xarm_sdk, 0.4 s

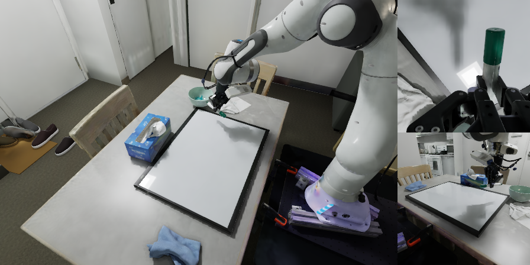R 548 -231 119, 17 11 -98, 51 84 18, 18. Camera 259 565 799, 31 -63 -71, -90 -44 0
arm.set_servo_cartesian([548.1, -231.0, 119.3, 169.7, 5.0, 148.1])
arm.set_gripper_position(173)

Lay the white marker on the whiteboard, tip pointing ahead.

arm.set_servo_cartesian([477.6, -195.8, 77.3, 179.3, 10.3, 177.8])
arm.set_gripper_position(5)
